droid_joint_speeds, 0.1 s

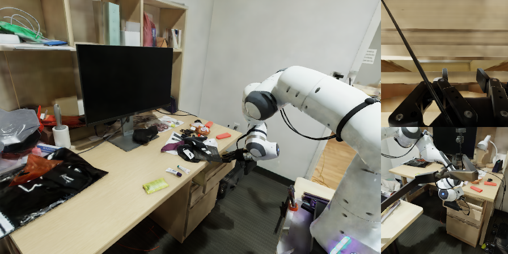R joints -17 76 -32 -95 142 117 -141, 540 -432 -79, 83 -5 -55, 6 100 1, 50. Camera 178 585 590, 47 -78 -42, -83 -55 10

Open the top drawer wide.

[0.08, 0.18, -0.04, 0.27, -0.15, 0.34, 0.26, 0.43]
